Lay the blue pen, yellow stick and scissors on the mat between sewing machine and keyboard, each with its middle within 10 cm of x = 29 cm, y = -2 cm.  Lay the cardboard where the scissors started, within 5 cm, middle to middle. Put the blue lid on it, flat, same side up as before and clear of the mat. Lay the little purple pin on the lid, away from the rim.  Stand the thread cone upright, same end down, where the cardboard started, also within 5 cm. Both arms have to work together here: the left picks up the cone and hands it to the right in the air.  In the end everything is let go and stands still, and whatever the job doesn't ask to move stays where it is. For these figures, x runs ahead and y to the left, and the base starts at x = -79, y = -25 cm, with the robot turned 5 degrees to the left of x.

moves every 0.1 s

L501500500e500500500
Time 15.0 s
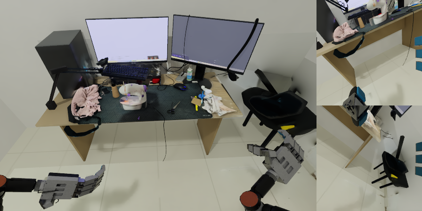C542 R627668357488572568401495488141e623638255 L392692333470538588595504531144e379644245 E500541

L505502501500503502500e501500501
L511505501501506504500e502499503
L516506502502508506500e503499503
L521507502502511508500e504499504
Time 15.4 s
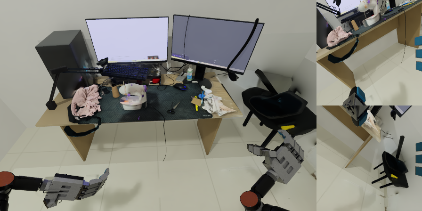C542 R627668357488572568401495488141e623638255 L397694334477534591597511520145e380643246 E500541

L525508502503513510500e504498506
L529508502504516511500e505498506
L532508502505519513500e505498508
L533507503507521514500e505497508
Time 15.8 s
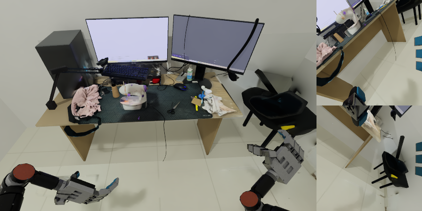C542 R627668357488572568401495488141e623638255 L410698335497524597595530496145e382643249 E500541

L536505502509523515500e505497508
L535503503511525517500e505497508
L537501502513528518500e505496509
L537499503515529519500e504496509
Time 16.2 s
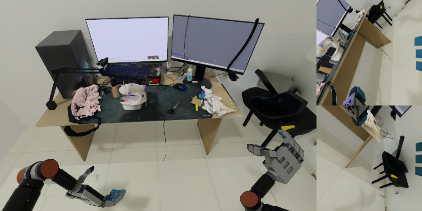C542 R627668357488572568401495488141e623638255 L424700336527512595579553471145e384641252 E500541

L536496503516531519500e504495510
L537491503518533520500e504495511
L536488504520533521500e503495511
L538485503521534520500e502494511
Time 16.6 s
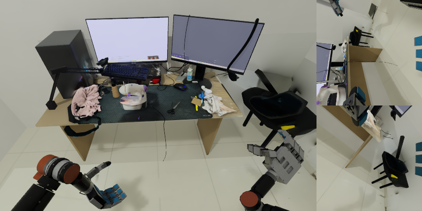C542 R627668357488572568401495488141e623638255 L442696337574503567532586461145e385639258 E500541

L538481502523535520500e501494511
L538478501524535521500e500494511
L538476499525535521500e500493512
L538473496526535520500e498493512
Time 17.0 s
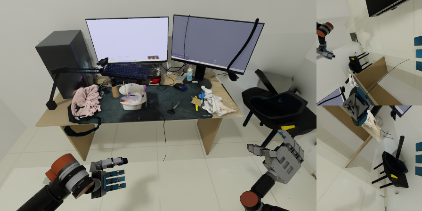C542 R627668357488572568401495488141e623638255 L456687338596513527490599488145e385637262 E500541

L538471492527534520500e498493512
L537470489527533520500e499493512
L536470485527532520500e498493512
L534470482528530518500e497492513
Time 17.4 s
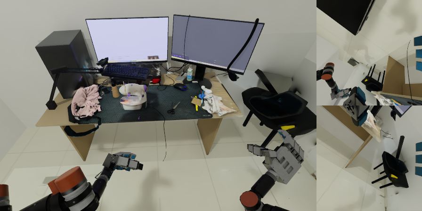C542 R627668357488572568401495488141e623638255 L474673332588545485466581547144e384633268 E500541

L531471479528528517500e497492513
L528473476527526516500e497492512
L526474474526524515500e497492512
L523476473525522514500e498492512
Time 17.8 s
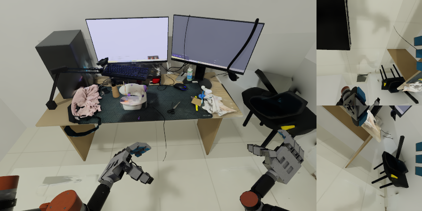C542 R627668357488572568401495488141e623638255 L486661322565573479477545586145e383630273 E500541

L520479472524521511500e497492511
L516481472522518510500e496493510
L513484473520516509500e498494509
L511485476517514507500e498494508
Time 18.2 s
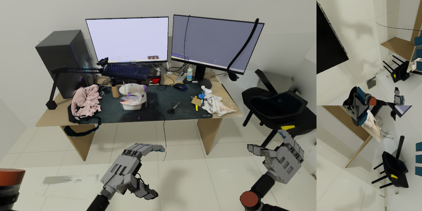C542 R627668357488572568401495488141e623638255 L493653310548587491498511599145e382627277 E500541

L507489480514511506500e498495507
L506491484511508503500e499496505
L504494488508506502500e500497504
L502497493505504502500e499498502
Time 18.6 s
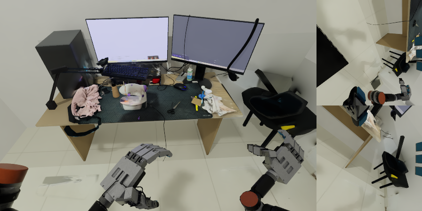C542 R627668357488572568401495488141e623638255 L495649304543590500509496599145e381625280 E500541

L501499498e500499501
hold
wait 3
Re500500500
R501499498498503499500e498500500
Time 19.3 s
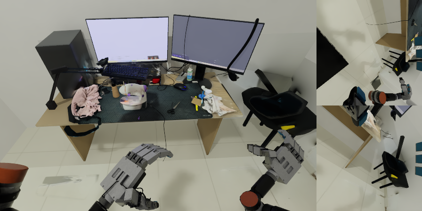C542 R627668357488572568401495488141e623638255 L495649303542591500510495599145e381625280 E500541

R503499495495505498500e496500501
R503498494494507498500e495500501
R504498491492509498500e492500502
R504498489491510498500e492500501
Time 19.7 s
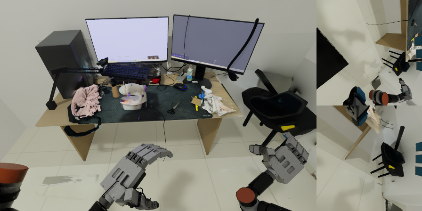C542 R629667353500580559400499502141e620638256 L495649303542591500510495599145e381625280 E500541

R505498485489511498500e490500502
R505499482487512499500e490500501
R504500479487513500500e488500502
R503500476485512500500e488500502
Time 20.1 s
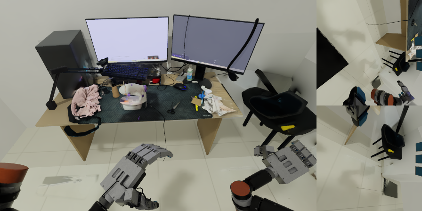C542 R632667344512591539402504520141e615638257 L495649303542591500510495599145e381625280 E500541

R502501474484512501500e490500501
R500501473485511502500e489500502
R498501474486510503500e490500501
R497501474486509503500e490499501
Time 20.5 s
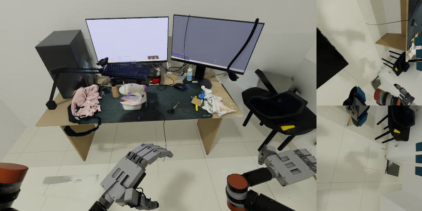C542 R632668332514598513407509535141e610638257 L495649303542591500510495599145e381625280 E500541

R496501477487507503500e492500501
R496501481490506503500e494500501
R497500486493504503500e495500500
R498500493496502502500e498500500
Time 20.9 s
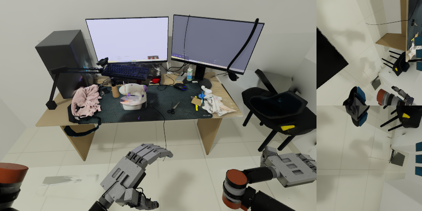C542 R631668324511599498409511541141e608638257 L495649303542591500510495599145e381625280 E500541

R499500498e499500500
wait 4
B504503501
B508506502
B512509503
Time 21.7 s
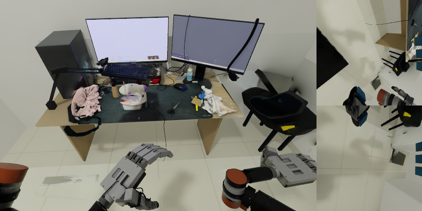C541 R628670326510599497410511542141e604639260 L492650307542591500510495599145e378626283 E500541

B515512503
B516513503
B516514504
B516514504
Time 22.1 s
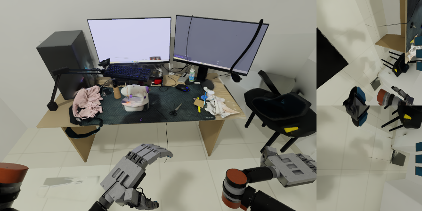C541 R630667324510599497410511542141e606636258 L494647305542591500511495599145e380623282 E500541

B516513504
B516513504
B516513504
B516513504
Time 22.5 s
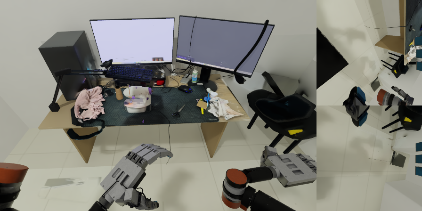C542 R629666322510599497410511541141e605635256 L493646302542591500510495599145e379622279 E500541

B516514504
B516514504
B516514504
B516513504
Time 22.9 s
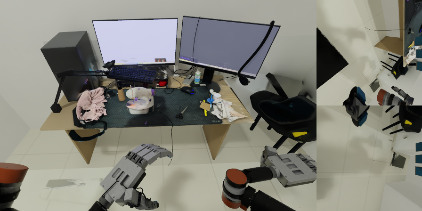C542 R625668324510599497409511540141e602638258 L489649303542591501509495599145e375625279 E500541

B516513504
B516513504
B516513504
B516513504
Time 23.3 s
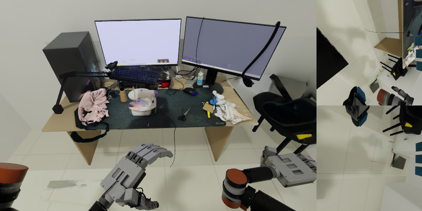C542 R629667322510599497410511542141e606636256 L494648303542591500511495599145e379624281 E500541

B516513504
B516513504
B516514504
B517514504
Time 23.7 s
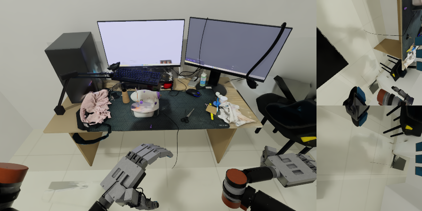C542 R629668325510599497409511541141e606637259 L493649304542591500510495599145e379625281 E500541

B517514504
B517513505
B516513505
B516513504
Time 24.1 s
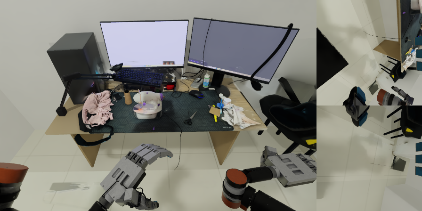C542 R630667323510599497410511542141e607637257 L495648304542591500511495599145e380624281 E500541

B516513504
B516513504
B516513504
B516514504
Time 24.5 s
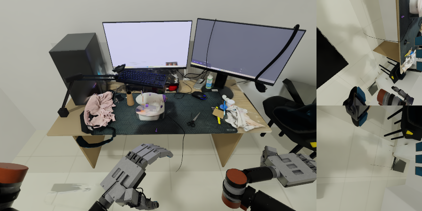C541 R626668329510599497410511541141e602637262 L490649309542591500510495599145e376624285 E500541

B516514504
B516514504
B516513504
B516513504
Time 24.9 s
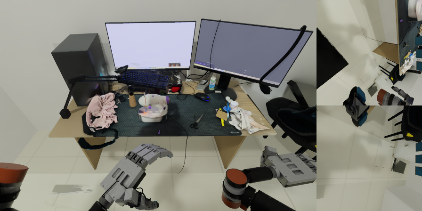C541 R630666324510599497409511541141e607635258 L495647304542591501510495599145e381623279 E500541

B516513504
B517513504
B517513504
B517513504
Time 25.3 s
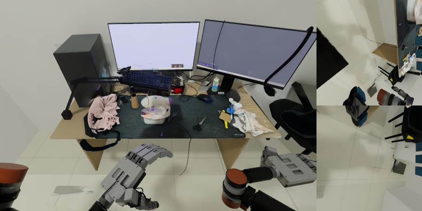C541 R631665326510599497410511542141e607635260 L495646307542591500511495599145e381622284 E500541

B516513504
B516514504
B516514504
B516514504
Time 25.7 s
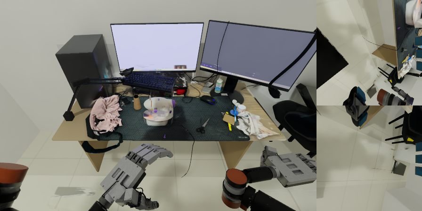C541 R628661321510599497410511542141e604631255 L492642302542591500511495599145e378618280 E500541

B516513505
B516513504
B516513504
B516513504
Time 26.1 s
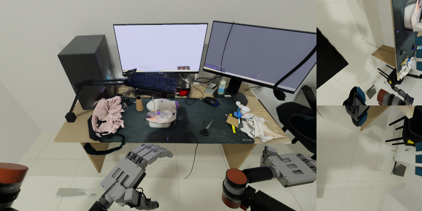C542 R628667321510599497410511543141e603637255 L492648303542591499512495599145e377624282 E500541

B516513504
B516513504
B517513505
B517513504
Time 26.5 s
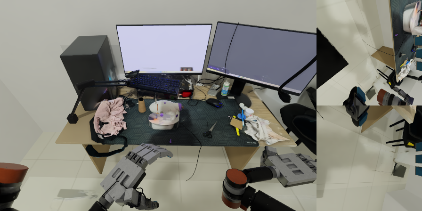C542 R629668324510599497410511542141e605637258 L493648304542591500511495599145e379624282 E500541

B517514504
B516514504
B516514504
B516513504
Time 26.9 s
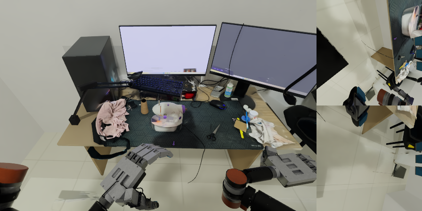C542 R631665325510599497409511541141e609635259 L496646304542591501509495599145e382622279 E500541

B516513504
B516513505
B516513504
B516513504
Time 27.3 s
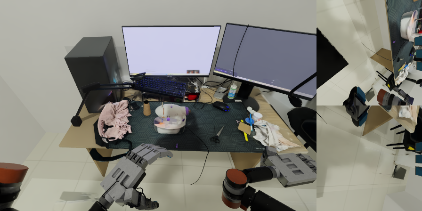C541 R627665326510599497409511541141e604634260 L492645306542591500510495599145e378621282 E500541

B516513504
B516513504
B516513504
B517513504
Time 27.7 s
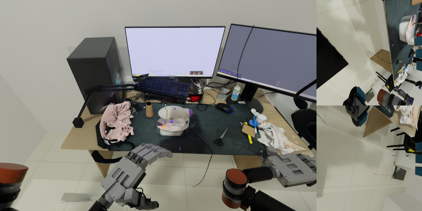C541 R630664323510599497410511542141e606633257 L494645304542591500511495599145e380621281 E500541

B517513504
B517514504
B516514504
B516514504
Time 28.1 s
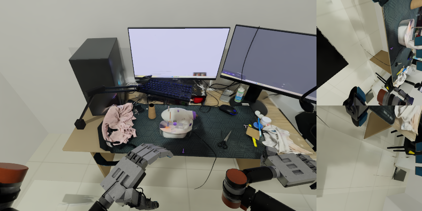C541 R630665327510599497410511541141e607634261 L495646307542591500510495599145e380622284 E500541

B516513504
B516513505
B516513504
B516513504
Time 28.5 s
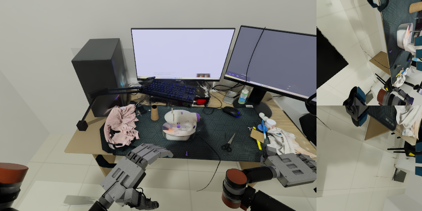C542 R628663321510599497410511542141e604632254 L492644301542591500511495599145e378619278 E500541

B516513504
B517513504
B517513504
B517513504
